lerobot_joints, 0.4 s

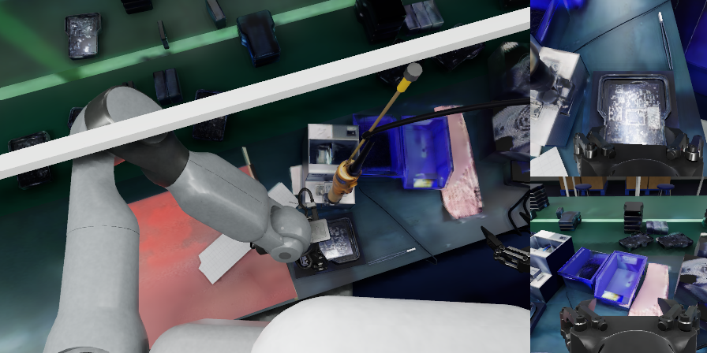R joints 83 -74 -86 117 5 -30 -78, 300 -452 216, 76 30 -57, 37 -93 0, 89. L joints 158 81 -76 -107 -98 22 -29, 263 -106 29, 10 -39 -91, -97 -24 0, 84. Camera 112 30 1073, 29 1 -96, 5 -100 0
{"right_j1.pos": 83.2, "right_j2.pos": -73.9, "right_j3.pos": -85.6, "right_j4.pos": 116.6, "right_j5.pos": 5.1, "right_j6.pos": -29.6, "right_j7.pos": -77.8, "right_grip.pos": 100, "left_j1.pos": 157.5, "left_j2.pos": 81.5, "left_j3.pos": -75.8, "left_j4.pos": -107.5, "left_j5.pos": -98.0, "left_j6.pos": 21.9, "left_j7.pos": -29.2, "left_grip.pos": 94}

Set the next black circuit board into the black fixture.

{"right_j1.pos": 83.2, "right_j2.pos": -73.9, "right_j3.pos": -85.6, "right_j4.pos": 116.6, "right_j5.pos": 5.1, "right_j6.pos": -29.6, "right_j7.pos": -77.8, "right_grip.pos": 100, "left_j1.pos": 158.2, "left_j2.pos": 81.7, "left_j3.pos": -75.2, "left_j4.pos": -106.8, "left_j5.pos": -97.4, "left_j6.pos": 21.6, "left_j7.pos": -29.1, "left_grip.pos": 80}
